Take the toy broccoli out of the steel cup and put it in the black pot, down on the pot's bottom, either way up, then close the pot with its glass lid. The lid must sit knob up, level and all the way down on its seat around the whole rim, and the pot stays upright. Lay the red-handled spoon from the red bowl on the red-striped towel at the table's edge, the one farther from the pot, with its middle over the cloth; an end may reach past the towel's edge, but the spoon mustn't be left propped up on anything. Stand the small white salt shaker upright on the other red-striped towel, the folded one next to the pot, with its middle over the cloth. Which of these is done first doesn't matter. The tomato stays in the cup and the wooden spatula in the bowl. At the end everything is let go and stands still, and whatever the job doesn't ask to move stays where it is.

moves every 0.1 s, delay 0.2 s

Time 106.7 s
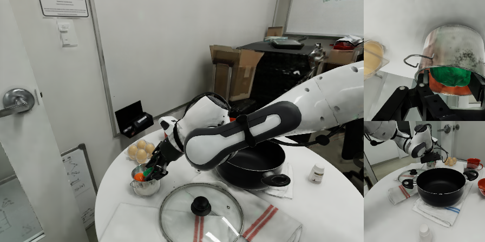C527 R471622388439579506509515401051e605535330

R498503496
R498502496e498504493
R498501495
R498500497
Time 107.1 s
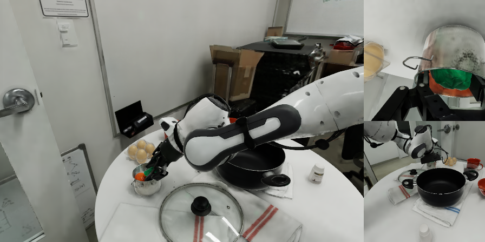C527 R471623388438578506508514401051e605537328

R499499499e498499498
R499498501
R500498501
R500498502
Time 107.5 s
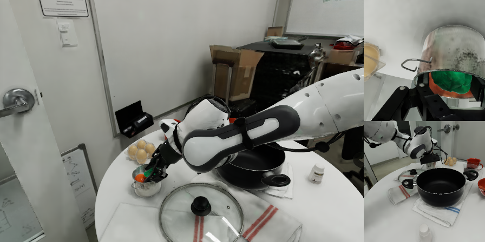C527 R470624386438578505508513401051e604538327

R500498502e500498501
R499498501
R499498501
R499498500
